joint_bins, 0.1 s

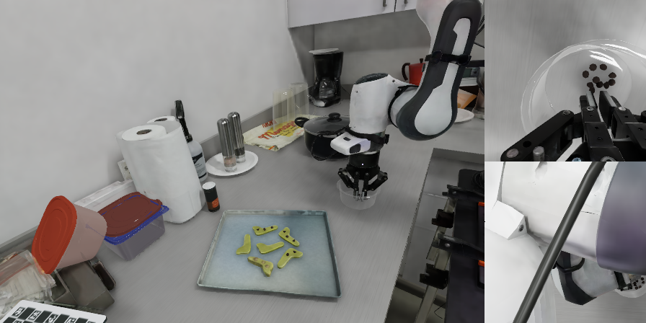R joints -35 27 16 -147 -48 170 -74, 401 -56 21, -1 0 -100, -98 -20 0, 12. Camera 251 594 488, 60 -66 -45, -77 -62 -13

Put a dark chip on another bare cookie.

128 128 128 128 128 128 128 34
